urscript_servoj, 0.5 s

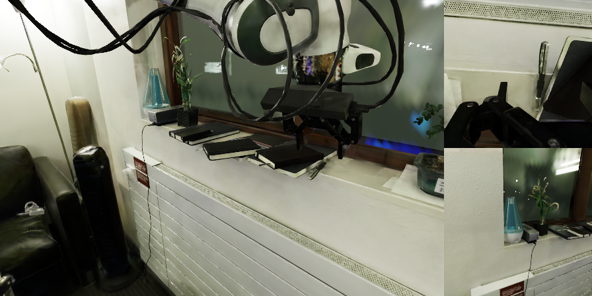R joints -24 22 -5 -91 16 130 -38, 675 -320 65, 34 1 -94, -4 100 0, 80. Camera 189 -489 250, 69 64 -34, 68 -74 -2
servoj([-0.4187, 0.3924, -0.0824, -1.5848, 0.2799, 2.2714, -0.6572])
rq_move(22)

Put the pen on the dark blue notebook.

servoj([-0.4292, 0.3991, -0.0713, -1.5739, 0.2835, 2.2674, -0.6626])
rq_move(21)
